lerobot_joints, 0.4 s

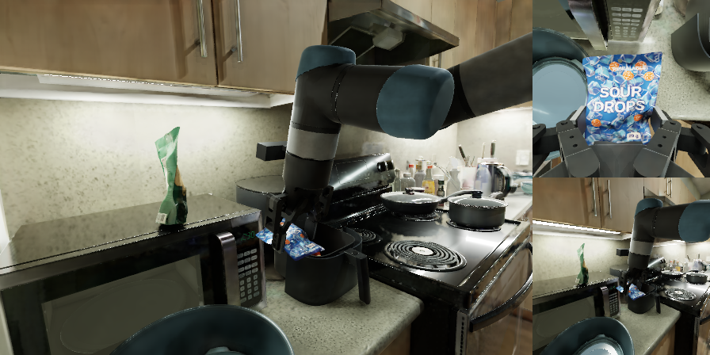R joints -175 -93 108 -120 -90 1, 501 177 276, 25 2 -97, 7 -100 0, 68. Camera 171 466 450, 81 -57 -14, -58 -81 -5
{"j1.pos": -175.1, "j2.pos": -93.1, "j3.pos": 108.4, "j4.pos": -119.9, "j5.pos": -90.2, "j6.pos": 1.0, "grip.pos": 80}

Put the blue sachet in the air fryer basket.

{"j1.pos": -175.7, "j2.pos": -93.9, "j3.pos": 108.8, "j4.pos": -119.9, "j5.pos": -90.4, "j6.pos": 1.4, "grip.pos": 34}
